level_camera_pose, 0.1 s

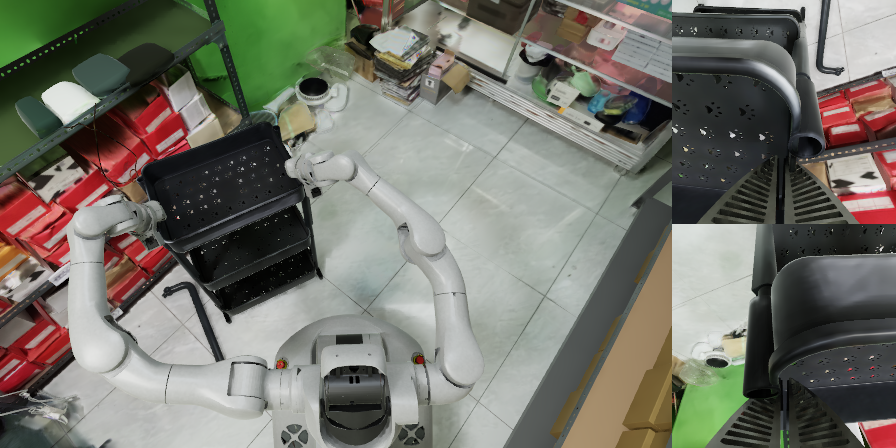R -180 1028 860, -39 68 62, -88 -9 -46, 5. L -584 1030 654, -17 84 52, -89 9 -45, 4. Camera 1786, -2 85 52, 100 3 0
R455757465461568562412491454005 L354757414483584552411509455004

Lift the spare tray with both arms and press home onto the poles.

R456759466461568562411491454000 L353759413482584551411508455000
